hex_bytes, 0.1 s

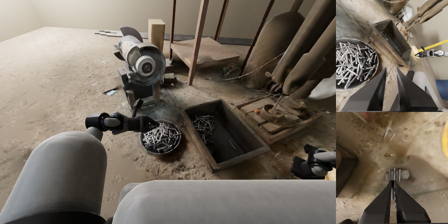R 562 634 231, 11 97 22, 84 3 -55, 7. L -58 501 401, 83 45 33, 56 -68 -48, 23. Base. Camera 748, 0 72 69, 100 0 0

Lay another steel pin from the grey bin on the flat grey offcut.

8298998807F083E807FFF800800800800800800BCD800800800
